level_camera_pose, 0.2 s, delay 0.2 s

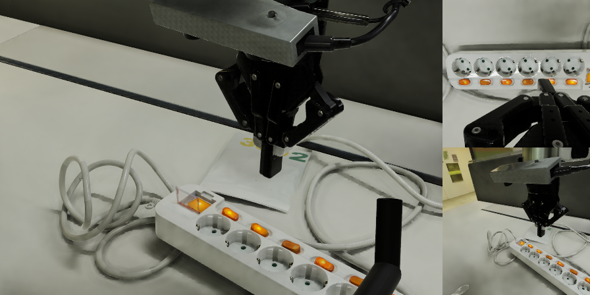R 47 337 513, -3 100 -5, -76 1 65, 0. Camera 503, 0 53 85, 100 0 0
R512584378497600495424501565000

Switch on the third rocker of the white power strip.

R519597382499600499422500563000
